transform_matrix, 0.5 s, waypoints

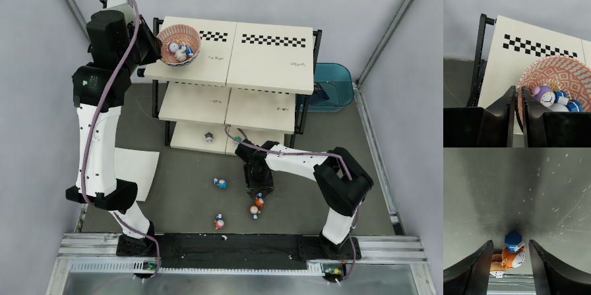R 189 -79 24, 3 2 -100, 8 -100 -1, 43. L 415 210 511, 96 -13 -23, -6 -96 28, 7. Camera -145 21 958, 49 3 -87, 2 -100 -3
right matrix: 0.996 0.082 0.034 0.189 0.081 -0.997 0.017 -0.079 0.036 -0.015 -0.999 0.024; gripper: 0.043
left matrix: 0.256 -0.062 0.965 0.415 0.259 -0.957 -0.130 0.210 0.931 0.283 -0.229 0.511; gripper: 0.007

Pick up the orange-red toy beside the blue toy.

right matrix: 0.996 0.074 0.052 0.195 0.075 -0.997 -0.001 -0.082 0.052 0.005 -0.999 0.019; gripper: 0.000
left matrix: 0.261 -0.062 0.963 0.441 0.258 -0.957 -0.132 0.210 0.930 0.283 -0.234 0.501; gripper: 0.000
